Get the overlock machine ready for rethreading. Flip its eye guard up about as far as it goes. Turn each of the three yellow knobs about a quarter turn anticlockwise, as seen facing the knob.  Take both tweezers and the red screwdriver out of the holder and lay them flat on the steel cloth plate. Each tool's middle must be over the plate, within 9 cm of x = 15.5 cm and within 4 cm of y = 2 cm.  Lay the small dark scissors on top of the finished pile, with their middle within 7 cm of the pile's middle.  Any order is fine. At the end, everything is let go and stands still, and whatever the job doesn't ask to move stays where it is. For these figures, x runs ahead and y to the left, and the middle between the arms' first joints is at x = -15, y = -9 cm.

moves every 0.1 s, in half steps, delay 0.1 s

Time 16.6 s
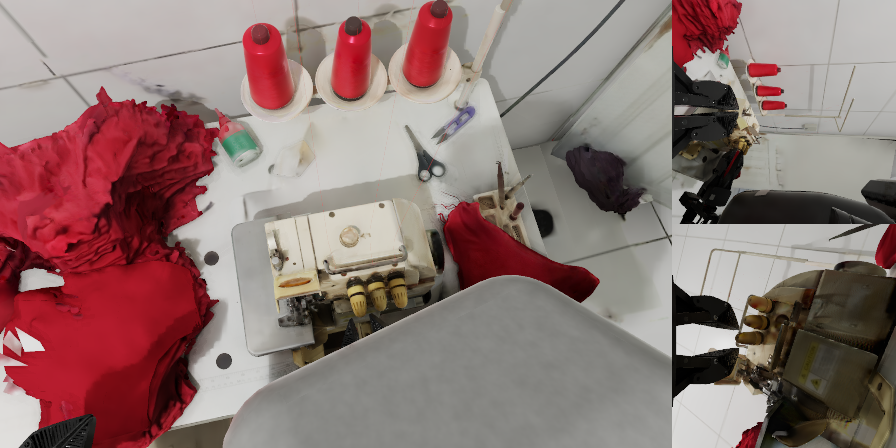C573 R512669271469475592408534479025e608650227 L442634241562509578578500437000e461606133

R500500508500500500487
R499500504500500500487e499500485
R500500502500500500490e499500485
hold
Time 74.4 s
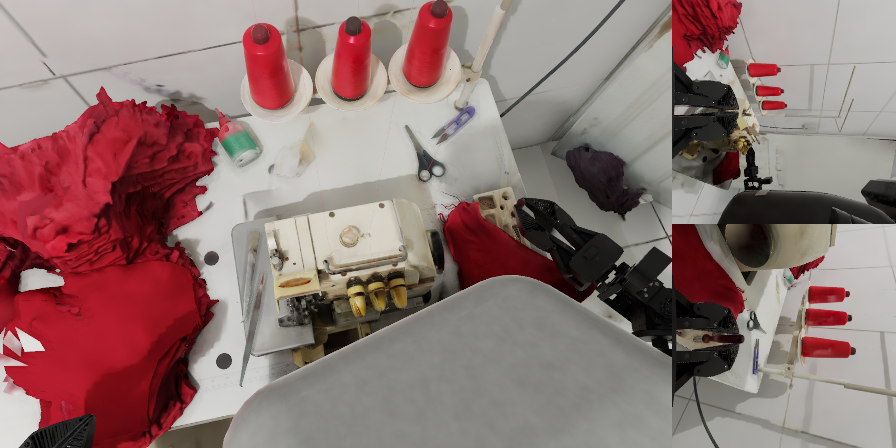C573 R581697323435518574574491567013e610644203 L442634241562509578578500437000e461606133

R498468501e520482486
R498468501e519482488
R497482497
R499494498
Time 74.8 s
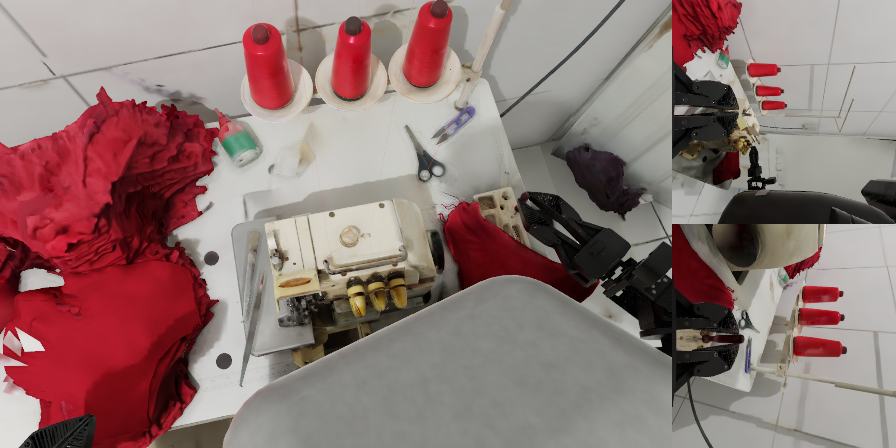C573 R580692323435517574574491567013e613642201 L442634241562509578578500437000e461606133

hold
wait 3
R485480501504494501490e501500502
R439432498518478500490e497504505
R383370489540460497490e489512512
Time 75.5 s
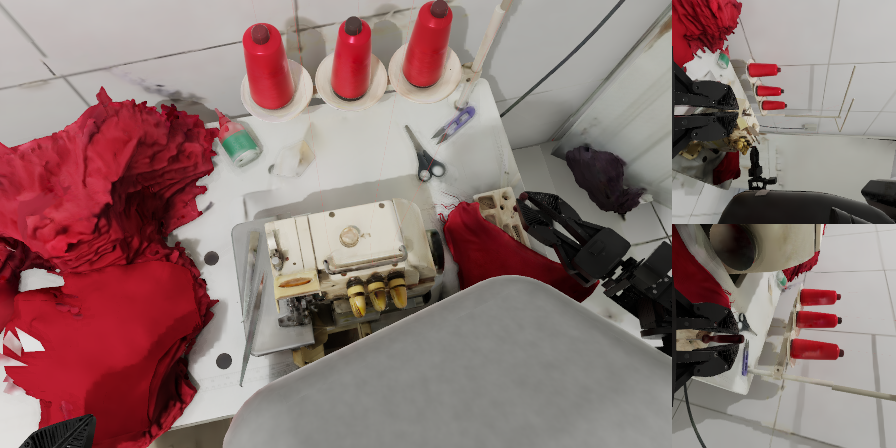C573 R577689322432516572571489569013e613642201 L442634241562509578578500437000e461606133

R339318467559444493490e483518519
R320298427573432486490e479522522
R323304385584428476490e475524527
R346332358590430467490e473524529
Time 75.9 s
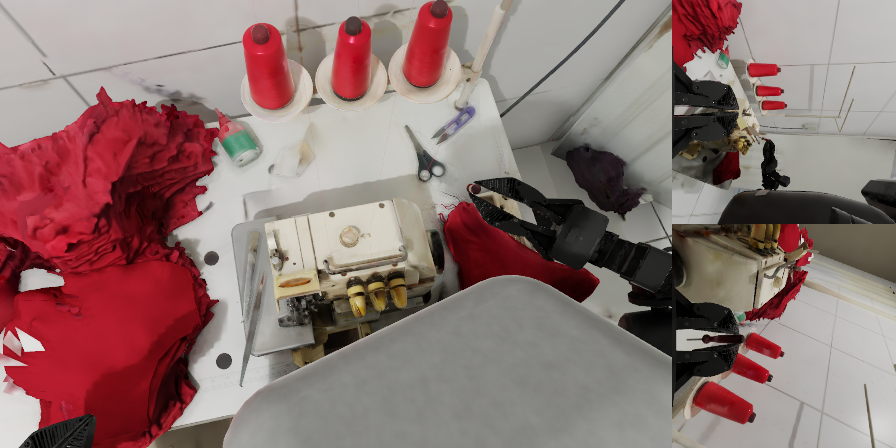C573 R546654310408499540535451580013e610645204 L442634241562509578578500437000e461606133

R376374346593436460490e474524531
R408416358592448458490e474522531
R439452383586460458490e475520529
R464478416575472462490e478516526
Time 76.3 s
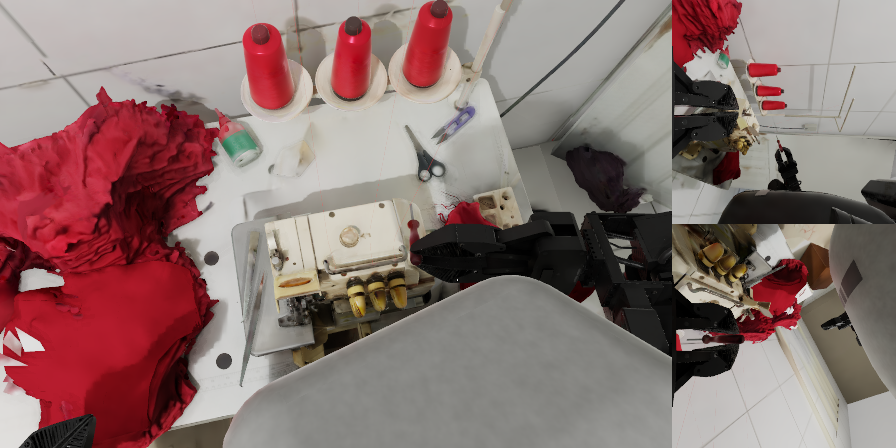C573 R523633281401516501485409538013e605649210 L442634241562509578578500437000e461606133

R479490448560482471490e482512523
R490494473537490482490e489508514
R496496491514496493490e494504507
R496498499
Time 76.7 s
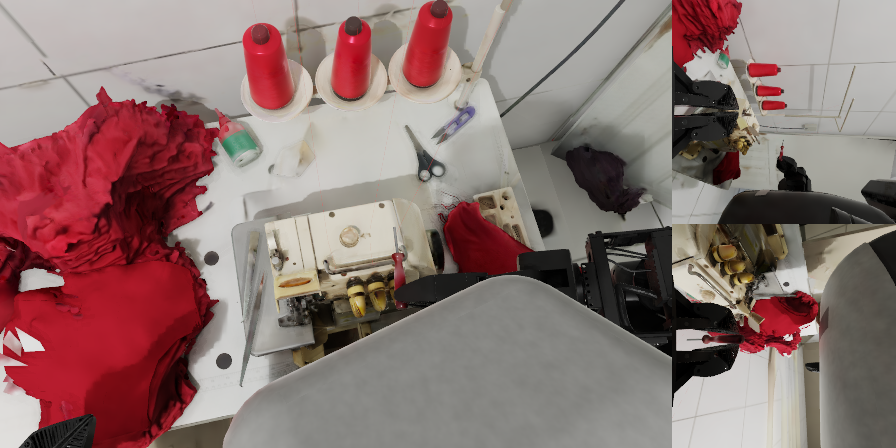C573 R520632271406535498465406502013e603651213 L442634241562509578578500437000e461606133

R498498500
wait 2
R495498503e494502501
R486498507497500503490e490506510
R473498512493498504490e482510523
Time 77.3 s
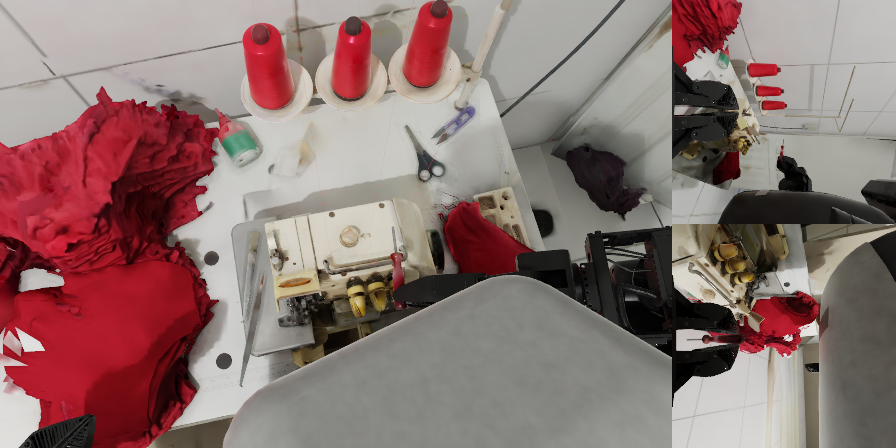C573 R519631271406535498465406502013e602652215 L442634241562509578578500437000e461606133

R459498517487494505490e475514537
R442496519485490505490e467518552
R428496518483488504490e463516563
R415496513481484502490e457514572
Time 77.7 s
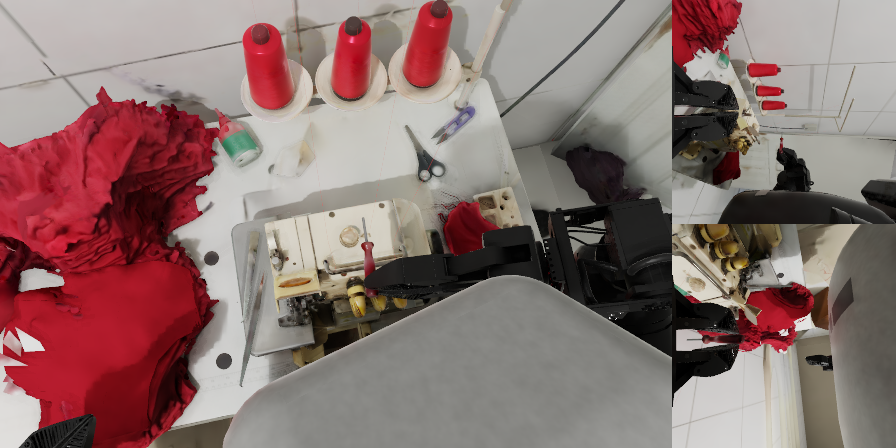C573 R510631275406532491467406509013e597654222 L442634241562509578578500437000e461606133

R402498506480480497490e450512581
R390502497479478491490e444506590
R382506487481476485490e441498595
R379514474485472478490e438488599
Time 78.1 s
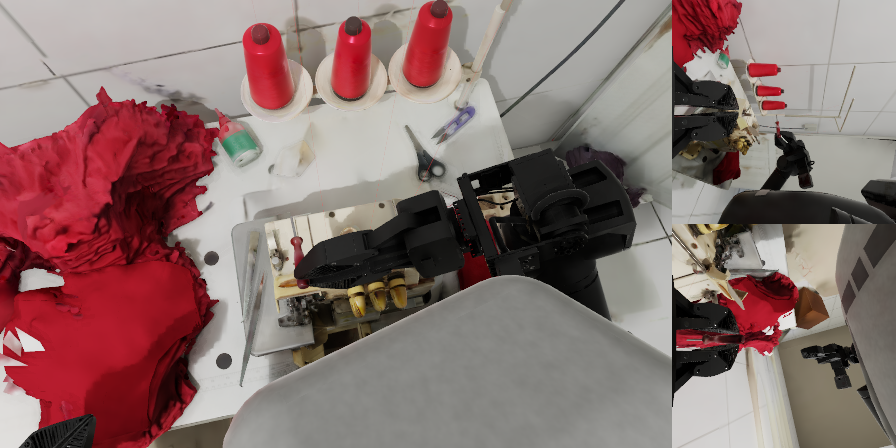C573 R490632276409533474462410520013e587656238 L442634241562509578578500437000e461606133

R381526462490472471490e436480600
R387540455496474464490e436470598
R401556450500476457490e439460595
R416572454505480452490e440452593
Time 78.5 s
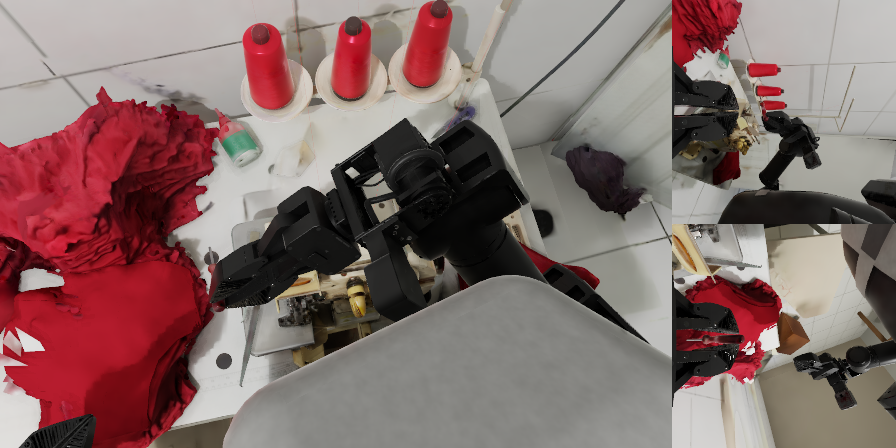C573 R467639269424549457439423518013e575651257 L442634241562509578578500437000e461606133

R434586464514484448490e443446587
R455600479521490445490e445440580
R475606500527496445490e448436572
R495608523531500446490e454434565
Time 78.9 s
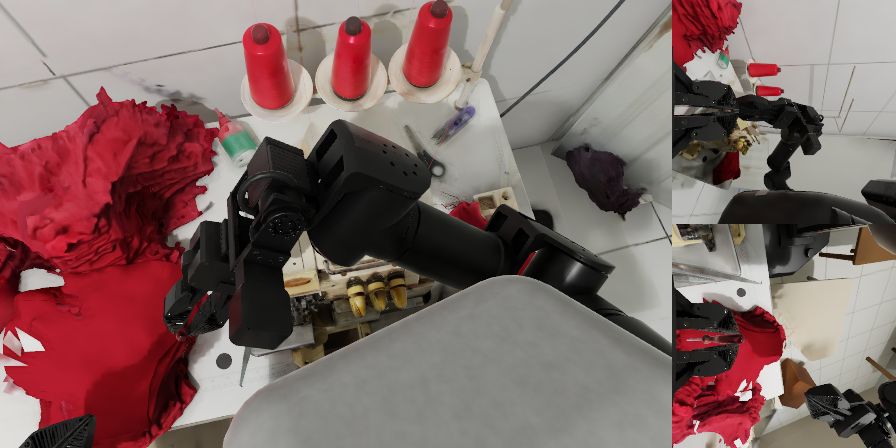C573 R455656263451576457414449507013e563641273 L442634241562509578578500437000e461606133

R510602545535504448490e458432558
R522592565538508453490e464434549
R531578579538510460490e470440540
R535562586537512465490e476446533
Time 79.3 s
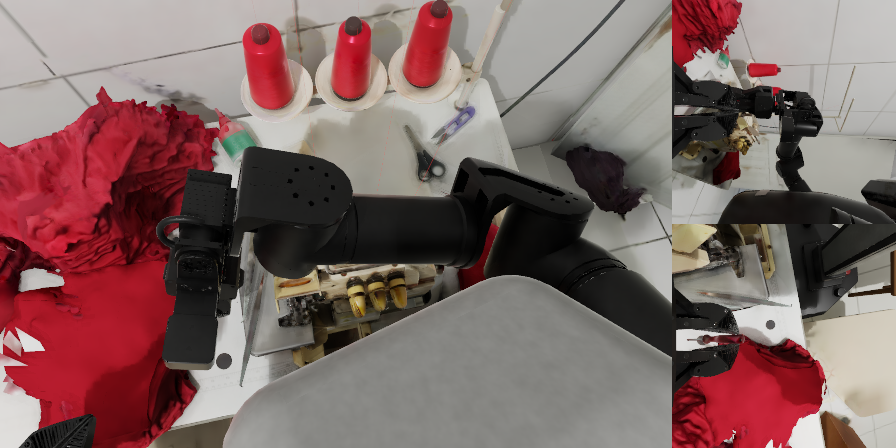C573 R458676273480596479402480503013e555628284 L442634241562509578578500437000e461606133

R535546586533512471490e480452526
R530532575530510478490e483460521
R524518563524506483490e488480507
R514512536513504489490e491502496
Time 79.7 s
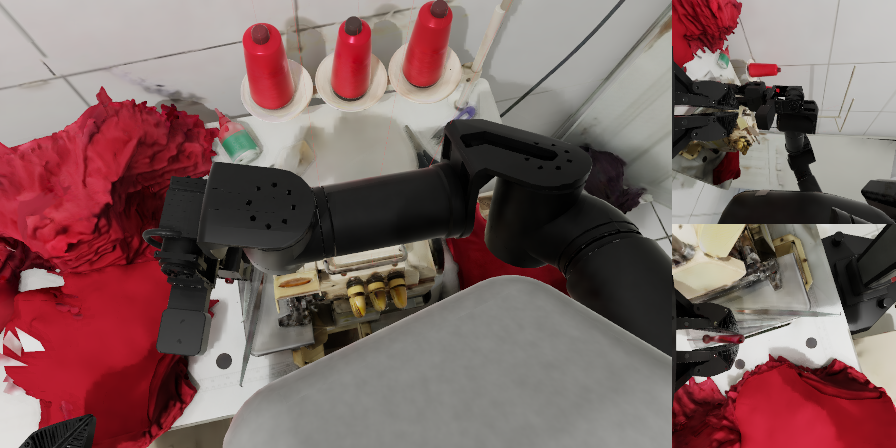C573 R464684288496600501400496509013e552617290 L442634241562509578578500437000e461606133

R504504517506502493490e492512490
R499500506e493516488
R497500503e493516488
R497500503e493516488
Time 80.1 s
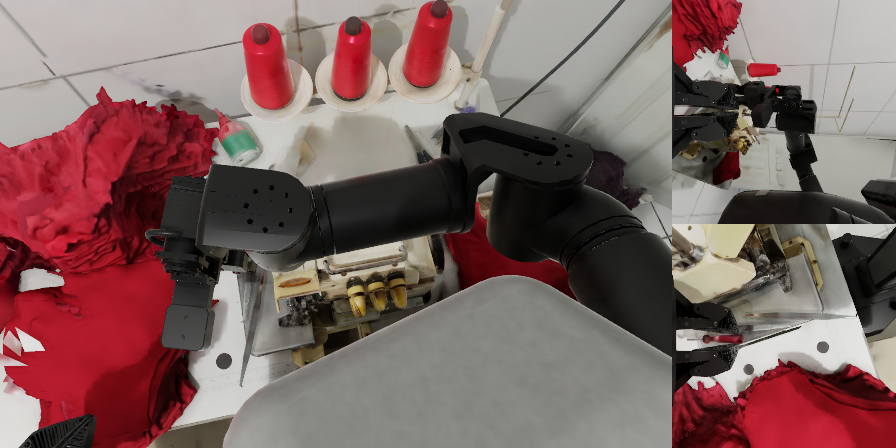C573 R465685291499600504401498510013e552616291 L442634241562509578578500437000e461606133

Re493518488
Re493518488
Re493518488
R500504500500500500490
R502510500
R502514499
R504516499e500486508
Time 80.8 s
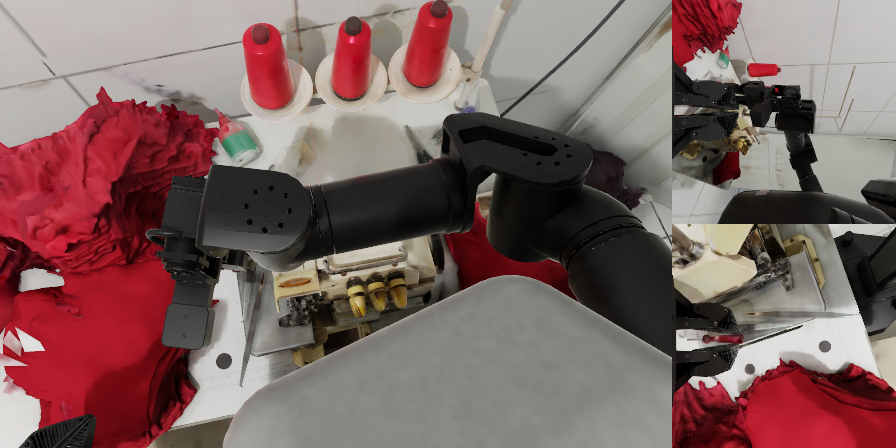C573 R465686292498600505401498510013e552615291 L442634241562509578578500437000e461606133

R505514497e500482508
R507510504
R504508501
R504504499500500500514
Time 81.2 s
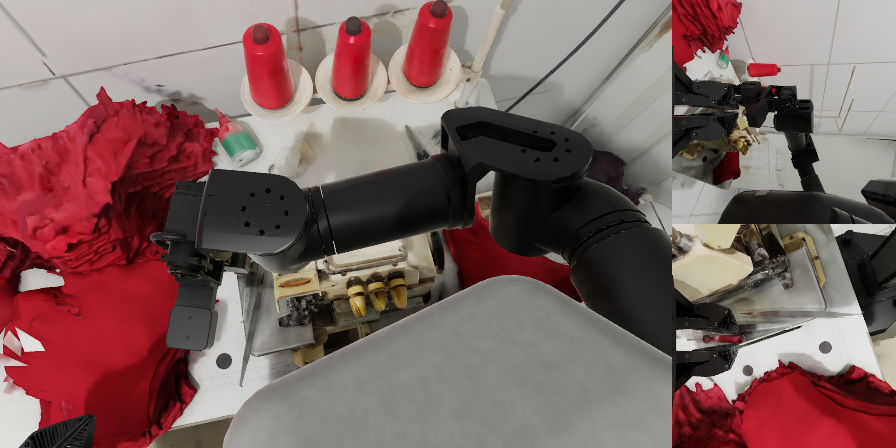C573 R466689291498600505401498510013e552614292 L442634241562509578578500437000e461606133

R504502499500500500508
R502502499498500500506
hold
hold
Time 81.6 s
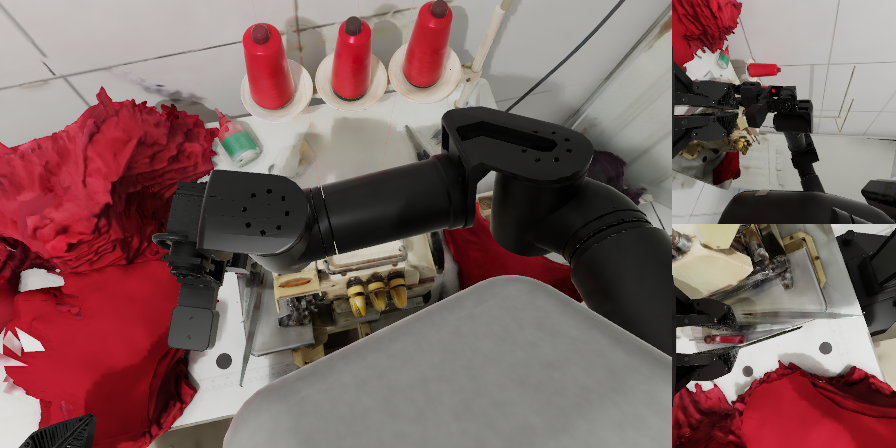C573 R466689292498600505401498510020e552614292 L442634241562509578578500437000e461606133

hold
R499492498
R499484498
R496478499e496478509
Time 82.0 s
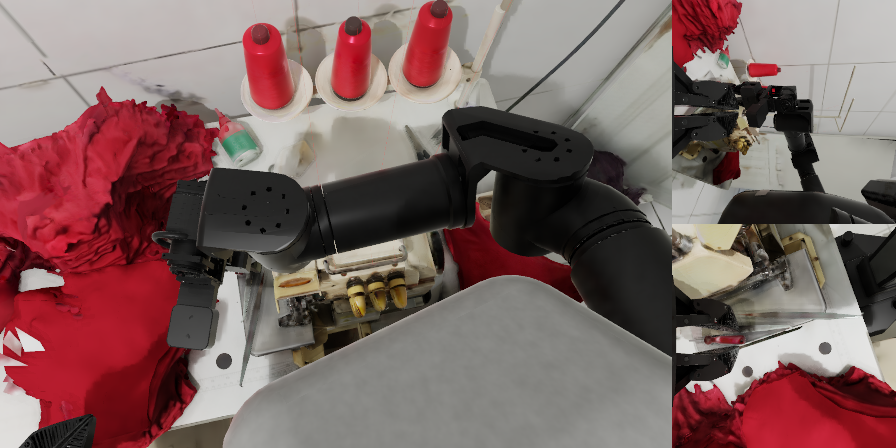C573 R466688291499600504401498510020e552614292 L442634241562509578578500437000e461606133

R496474501e496478509
R497484503
R496494499
R498496500
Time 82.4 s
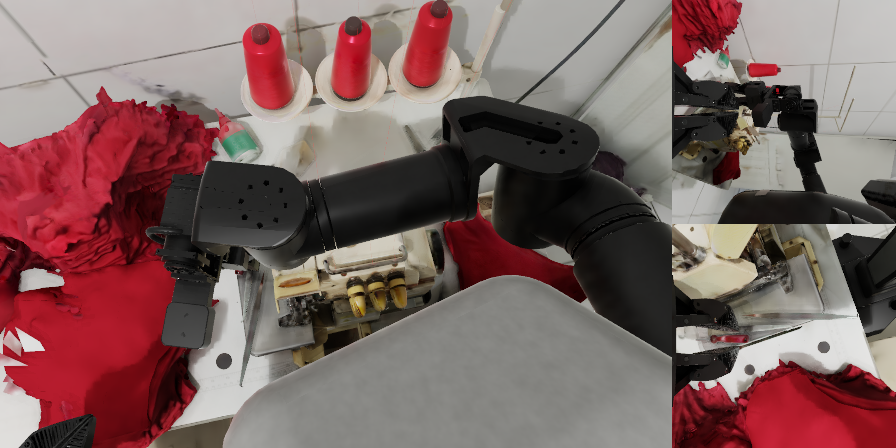C573 R466685292499600504401498510020e552611293 L442634241562509578578500437000e461606133

hold
hold
hold
R493494494499496504500e504504499
R483480486494490515500e522510503
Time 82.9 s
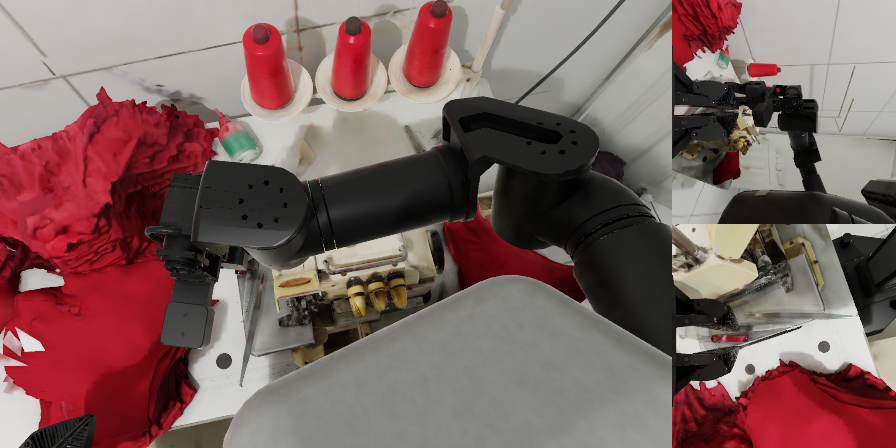C573 R465685291498600504401498510020e553612293 L442634241562509578578500437000e461606133

R470458477491482531500e548514507
R465430473487476546500e570518510
R465400465487470557500e586520508
R476372464492470562500e596518504
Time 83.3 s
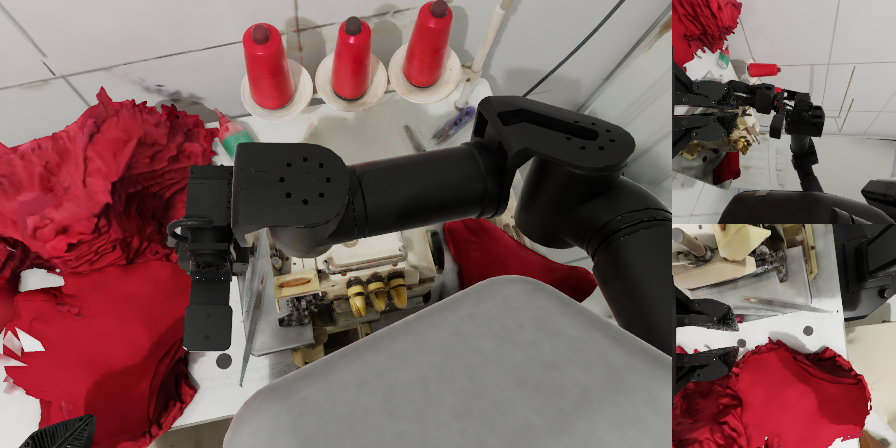C573 R458674286473596496404473495020e562614294 L442634241562509578578500437000e461606133

R493352461495468565500e601516499
R514346458502468564500e602514493
R532356460505472557500e595510487
R543378457508474545500e581504486
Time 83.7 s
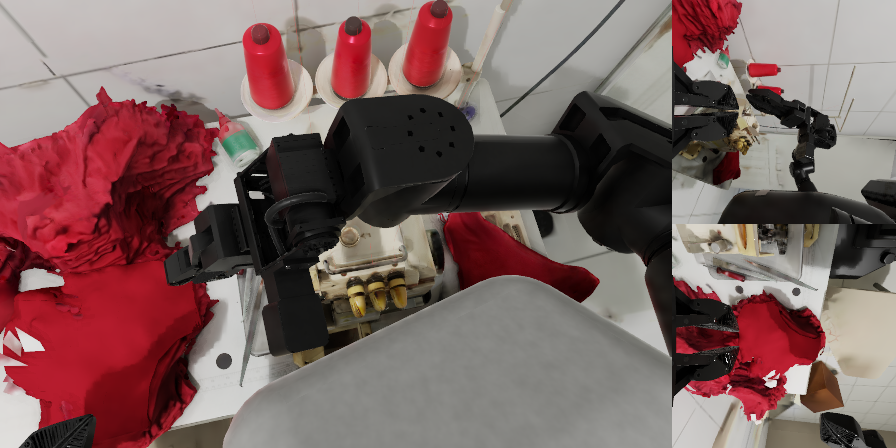C573 R458645277436575483429434475020e581617294 L442634241562509578578500437000e461606133

R541410464509480533500e563502486
R528448476506488520500e539500491
R512480491502496509500e517500496
R504496499
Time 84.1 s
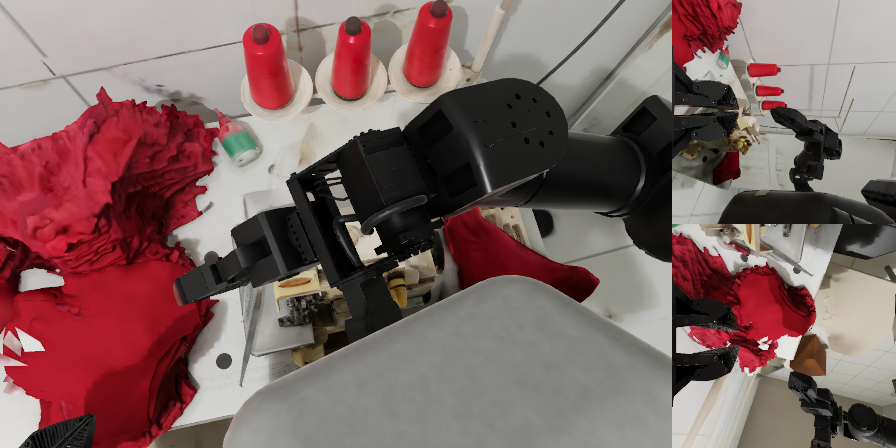C573 R464629270425562478448423464020e592618292 L442634241562509578578500437000e461606133

hold
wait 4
R509504506502498499500e508492502
R535510525513496495500e529472507
R570516551525494489500e558442507
